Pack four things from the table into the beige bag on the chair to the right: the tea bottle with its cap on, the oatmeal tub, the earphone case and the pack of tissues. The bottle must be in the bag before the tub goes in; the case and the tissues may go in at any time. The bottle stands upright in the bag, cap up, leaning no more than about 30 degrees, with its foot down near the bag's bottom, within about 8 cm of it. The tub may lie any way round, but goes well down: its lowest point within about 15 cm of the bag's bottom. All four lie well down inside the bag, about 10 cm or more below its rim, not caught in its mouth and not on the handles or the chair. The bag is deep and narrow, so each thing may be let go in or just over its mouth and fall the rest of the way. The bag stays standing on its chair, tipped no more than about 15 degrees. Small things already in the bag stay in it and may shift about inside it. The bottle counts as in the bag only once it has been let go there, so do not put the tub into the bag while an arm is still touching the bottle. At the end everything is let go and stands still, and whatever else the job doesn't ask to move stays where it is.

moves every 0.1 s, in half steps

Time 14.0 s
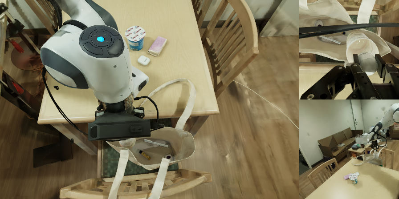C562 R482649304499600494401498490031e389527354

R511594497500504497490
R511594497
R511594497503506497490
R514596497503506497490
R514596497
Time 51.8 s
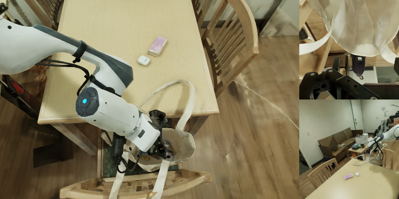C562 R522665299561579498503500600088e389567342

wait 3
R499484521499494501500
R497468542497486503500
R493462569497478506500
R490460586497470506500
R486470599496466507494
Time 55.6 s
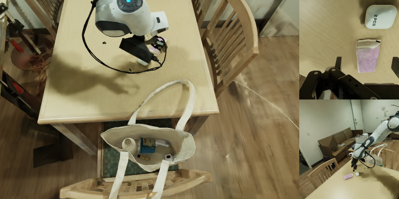C562 R508668407522591536415499553082e397547364

R520510537499484499500
R521510533499484499500
R520512531499484499500
R521510530499486499500
R520510528497486497500
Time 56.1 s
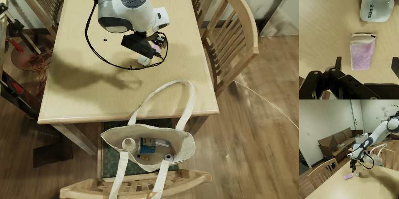C562 R507669412519591537413498549082e398548367

R521510527497486497500
R518510527497486497500
R520510525499488499500
R521508518499490499500
R521508513499492499500
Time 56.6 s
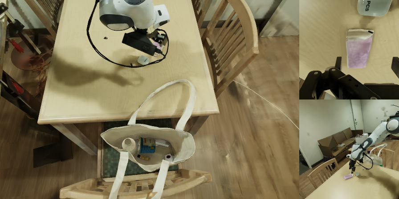C562 R507669415517591537411498546082e398549368

R521508507499492499500
R520508506499492499500
R520508506497492497500
R520508506499492496500
R523504506499496496500
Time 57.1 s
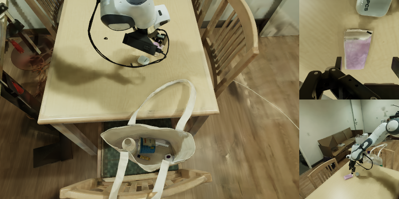C562 R506671417515592537410498543082e399550369

R525498500
R527490493
R521486490
R513488493
R504492496
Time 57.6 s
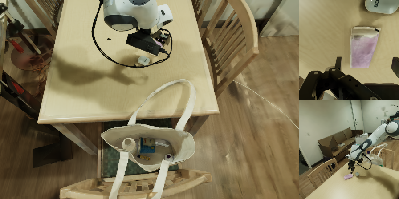C562 R510670416517592536410500543082e399553370

hold
R494500500
R494500500
R494500500
R494500500
R494500500
R494500500
R494500500
R496500501
hold
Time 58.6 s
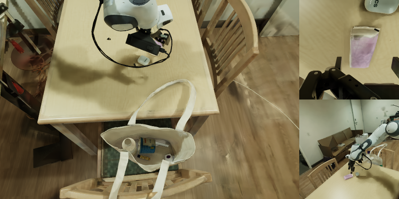C562 R510670416517592536410500543082e399554370

hold
R500496497
R500496497
R507522513
R513546527
R518562535
R524578538
R531588534
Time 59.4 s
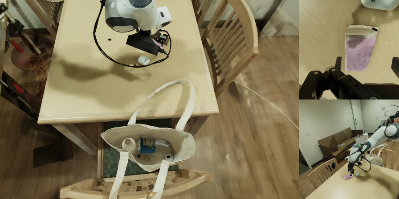C562 R509677421516591537409499542082e400559373

R532580524
R531568514
R528548506
R524532499
R521518496
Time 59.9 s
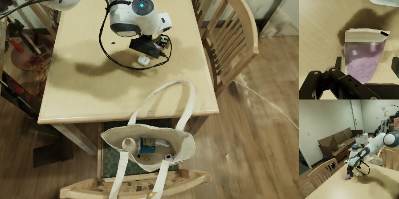C562 R511685425517591537410499543082e399570379

R517512494
R513508496499502499460
R510508496499500499460
R508482497500500500460
R508452497500500500460e506452503
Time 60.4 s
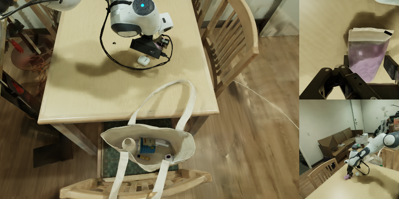C562 R513685425517591537410500544056e399569379

R508412497500500500460e507412493
R503378497499500501460
R494376497499500501460
R484388493499500504468
R475430489499502507477
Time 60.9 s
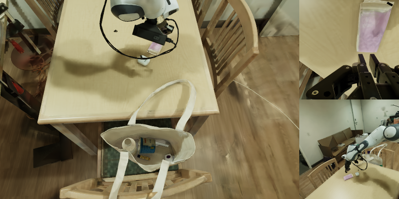C562 R517665426520591537409503542009e400556378

R472468486500504508486
R475494489500504508495
R479504493501504507500
R484504496501504507500
R489498497501504504500
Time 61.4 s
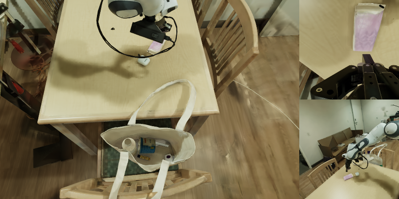C562 R514663425518591536409501542000e400551377

R493496496
R496494499
R499494499
hold
hold
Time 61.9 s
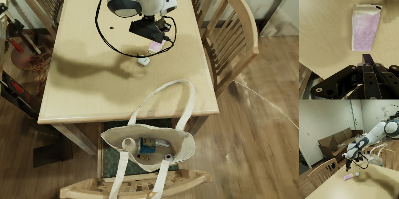C562 R513662424517591536410500543000e400550376

hold
hold
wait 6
R501514504500500500540
R500526506500498500540
R500540508500498500540
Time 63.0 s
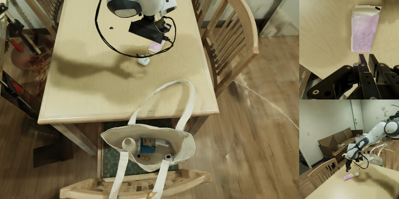C562 R513663424517592536410499543016e400550377

R500554511500498500540
R504564513501500499540
R510568513500500497540
R517572509500500494540
R523572506501500493536
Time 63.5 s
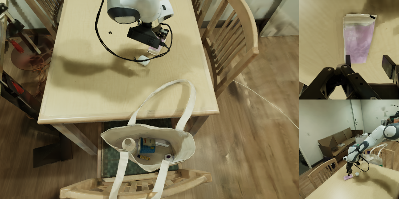C562 R509673426514592536410497543060e400556378

R525554503501500493527
R527550501500498492518
R527546501500498492510
R525542500500498492500
R523542500500498492500
